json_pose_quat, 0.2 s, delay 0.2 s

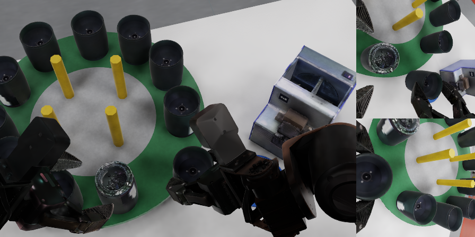R 433 -62 111, 56 30 -77, 47 -88 0, 69. L 416 93 140, 30 -57 -76, -88 -47 0, 86. Camera 122 13 838, 49 -9 -87, -17 -98 0
{"right": {"position": [0.433, -0.062, 0.111], "rotation": [0.083, -0.911, -0.230, -0.331], "gripper": 0.069}, "left": {"position": [0.416, 0.093, 0.140], "rotation": [0.176, 0.804, -0.485, 0.295], "gripper": 0.086}}

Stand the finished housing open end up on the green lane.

{"right": {"position": [0.451, -0.052, 0.111], "rotation": [0.080, -0.913, -0.223, -0.333], "gripper": 0.046}, "left": {"position": [0.425, 0.080, 0.114], "rotation": [0.182, 0.797, -0.500, 0.287], "gripper": 0.087}}
